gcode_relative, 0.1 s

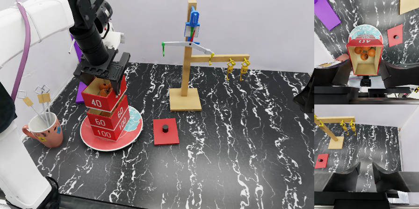R 334 -295 211, 92 13 -37, 14 -99 0, 42. L 336 249 189, 33 -5 -94, -15 -99 0, 82. Camera -106 12 552, 72 13 -68, 16 -99 -2

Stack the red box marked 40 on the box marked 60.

T1 G91 G1 X0.0 Y0.0 Z0.0 A0.0 B0.0 C0.0 S42.2
T2 G91 G1 X-0.1 Y0.1 Z0.6 A0.0 B0.0 C0.0 S67.0
